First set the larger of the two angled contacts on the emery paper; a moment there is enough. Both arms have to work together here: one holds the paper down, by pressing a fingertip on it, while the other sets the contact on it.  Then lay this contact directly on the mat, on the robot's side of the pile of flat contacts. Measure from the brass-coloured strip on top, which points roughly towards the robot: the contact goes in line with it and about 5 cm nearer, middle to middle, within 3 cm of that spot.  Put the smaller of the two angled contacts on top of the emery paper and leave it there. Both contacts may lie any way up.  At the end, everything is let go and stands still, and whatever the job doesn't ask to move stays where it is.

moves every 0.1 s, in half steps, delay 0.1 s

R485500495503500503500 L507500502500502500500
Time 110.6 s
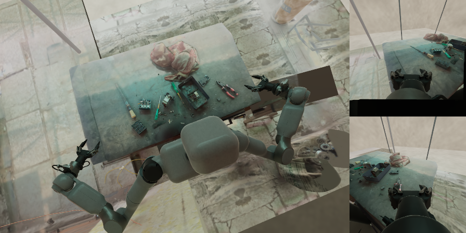C580 R630758360438558553566501575090e653735235 L366760257512558580599497487089e428729149

R469502490504500504500 L514502504499504501500
R428504476508500512489e480504448 L535504509499512501487
R396506467512500519489e469508429 L550508512497516503487e501466489
R374516449507494523483 L563512517496520504478e501458489
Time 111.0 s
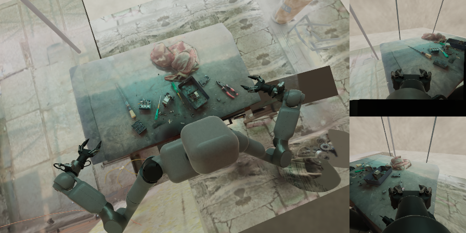C580 R617757357434549557566501575081e650738229 L372761259517559579598499481079e428728149

R363514445506488524489 L568512517494522502486
R357506448505478527484 L574510520497522503479
R356502449501470528489e493508495 L577512520497522503486
R360500448494460527484e522486531 L581516519496524501479e495470497
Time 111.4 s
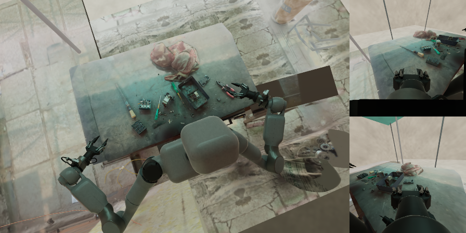C580 R590758347419533548554510584063e646742224 L385763263526561574594500466055e428722148

R359502443489450523489 L582514521496526501486e489464499
R362500441486440518484 L585514521496526501480
R363498439485434510489 L587512522496524501486
R366496437483430499484e558432668 L591514521496524501479
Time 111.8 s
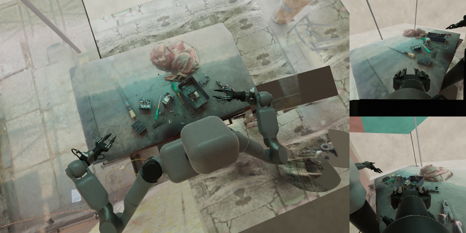C580 R563758335403524510516524596045e652737240 L402765267538563567587500451031e426718148

R368498430484428491489e548406696 L592514523497526500486
R376504420484430476484 L592514523497526500482e478472511
R383508414485432468489 L591514521497526503488e474470515
R392506411491438457490 L592512520497526503486
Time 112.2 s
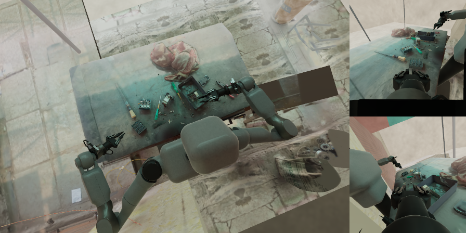C580 R539757320413533464476537590027e656719276 L419768271549565558577499436007e422716151

R403514409495444446495 L590512520499526501493
R418516410502454442500 L587514519499526501500
R430522412509462438500 L583516518497526503500
R447528419519472440500 L580518515497526503500
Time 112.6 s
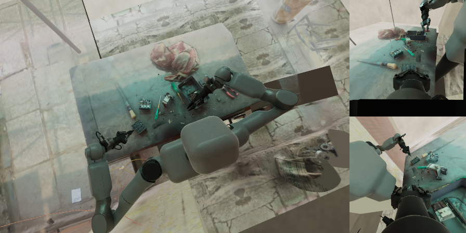C580 R522761305446560442469550581023e641692308 L436770276557566548565500424000e415713156

R461534425528478441500 L576520513497524503500
R484542437537490443500e314250513 L570524513498524504500
R506552452550498442500e299256457 L567526513498524504500
R525556462558506448500 L562528509500524503500
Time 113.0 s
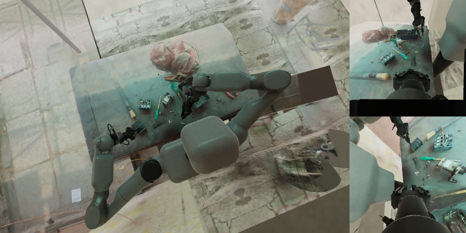C580 R514768292475587457484540590023e611657316 L450775279562569538551501414000e407712165

R533558468562508456500 L558530508500522503500
R533548471553508466500e329376382 L546528507497518503500
R531540481546508473500e335404374 L538522504497516503500
R530530498532506479500 L524516503499510501500
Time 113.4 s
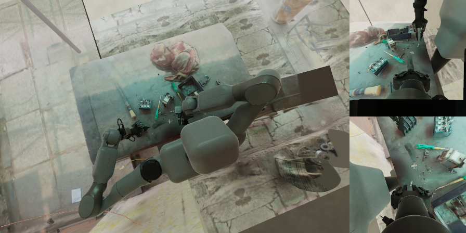C580 R518778287494600492501508600023e582632300 L459780281565570529539501408000e400711174

R521520497521500487500 L514510501
R509508498510500494500 L507506499
R506502498e490500498 L504502499
Re502504509
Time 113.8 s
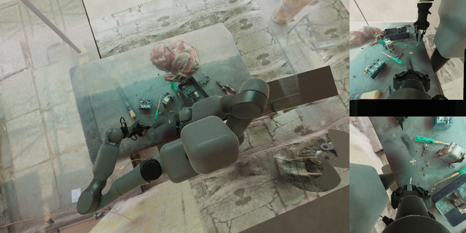C580 R520780287501600502501498600023e569626291 L461781281566570527538501407000e399710177

hold
hold
hold
R499506501500504503500 L503504500500502500504
R496510504500508506500 L505506503
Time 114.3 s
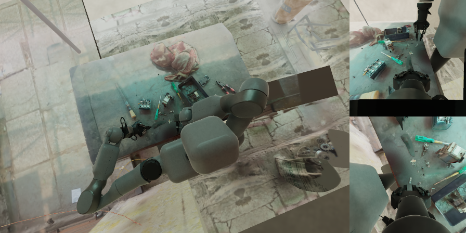C580 R520780287499600502502498600023e570627293 L461781281566570527537501407000e398710178

R500518506499514508500e513516539 L511512506
R498522507501516510500e518524554 L514516506
R500522497498512507500 L515518505
R503518495 L515516505
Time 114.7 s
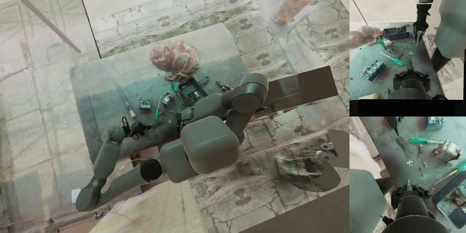C580 R518784288493600503511498599023e571630299 L464784283566570527537501407000e397710180

R504516499e506526546 L511514504
R504516499e509532556 L506512500
R499512493 L503510500
R500508494 L500508500
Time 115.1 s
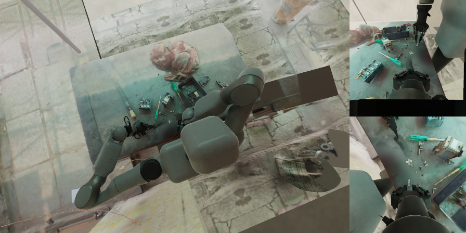C580 R519787288494600503512498599023e571634306 L465786283566570527537501407000e396710182

R499504499500500500494 L500506500
R500502500500500500494e514518528 L497506500
R500494500500500500488e525518526 L497504500
R499486496499500501490
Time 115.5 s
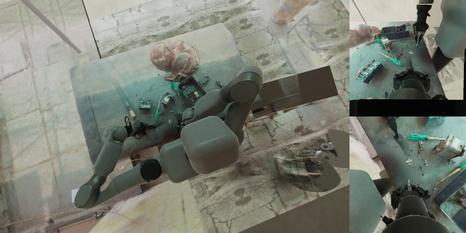C580 R519787288494600503512498599015e573635308 L466787283566570527536501407000e396710183

R497470500499500501491
R499458501500500500494
R493468504501500501495
R491486505503500503495
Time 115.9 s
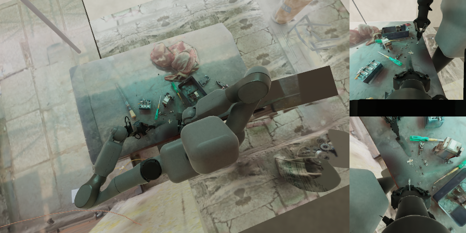C580 R519781288494600502511499599007e579635307 L466787283566570527536501407000e396710183

R497498503500500503495
R499500501501500501504
Re498496494
hold
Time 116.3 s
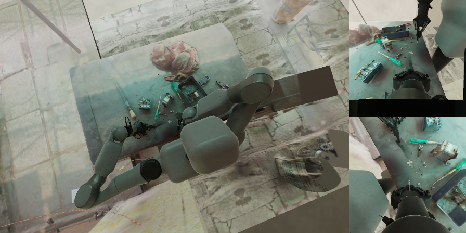C580 R519781288494600503512498599007e580634306 L466787283566570527536501407000e396710183

hold
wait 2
R487500501499496501500
R474500501500490503500
R443500505500480506500
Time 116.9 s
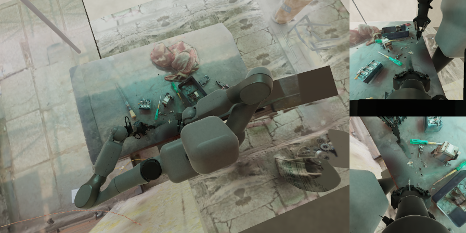C580 R517781288492600502508498600007e578635307 L466787283566570527536501407000e396710183

R420500504498472507500
R402500504498468510500e446520527
R396500504498464510500e442520525 L499502501
R398504505499466508500
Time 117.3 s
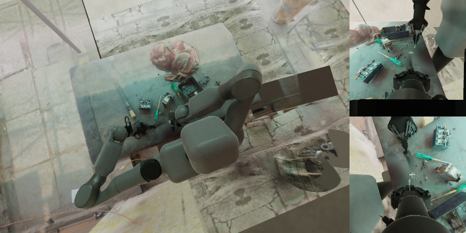C580 R500780289486599499485499599007e570639312 L465787283566570527536501407000e396710183

R399506504498470507500
R416514502497478505500
R428520503498486504500e440520508
R456522499499492501500e449510497
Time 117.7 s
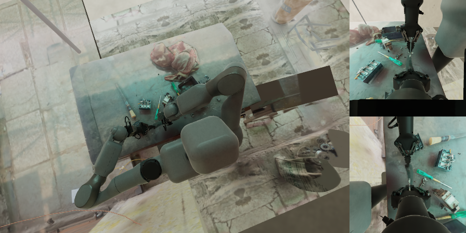C580 R483782290482598495469499595007e560644317 L465787283566570526536501407000e395710183

R474522501
R490518501
R496512501
R499506501500500500514
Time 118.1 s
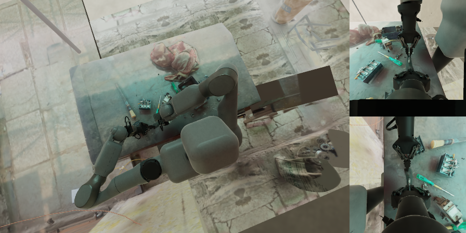C580 R480785290482598495467499595007e554645317 L465787283566570526536501407000e395710183

R499504501501500501510
R499502501500500500507
hold
hold
